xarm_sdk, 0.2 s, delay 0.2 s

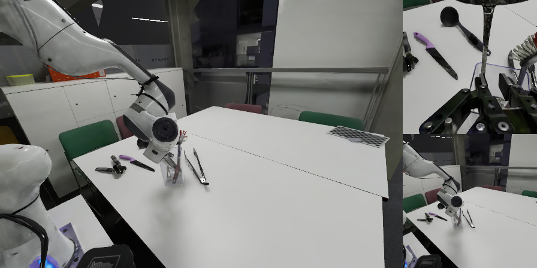R 490 33 216, 41 72 -56, 87 -50 0, 24. Camera 107 -586 586, 65 64 -42, 68 -73 -6
arm.set_servo_cartesian([490.4, 33.1, 215.6, 180.0, -55.9, 60.3])
arm.set_gripper_position(236)

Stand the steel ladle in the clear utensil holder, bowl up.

arm.set_servo_cartesian([448.3, -15.1, 280.8, 180.1, -60.4, 59.2])
arm.set_gripper_position(237)
